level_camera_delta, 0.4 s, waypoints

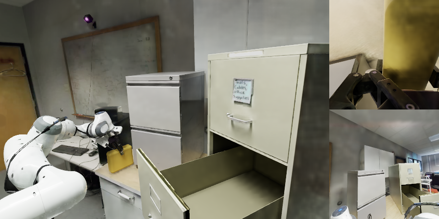R -364 609 1232, 23 95 21, -68 0 74, 61. Camera 738, -1 24 97, 100 5 0

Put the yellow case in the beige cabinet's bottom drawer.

R484453485500500500460
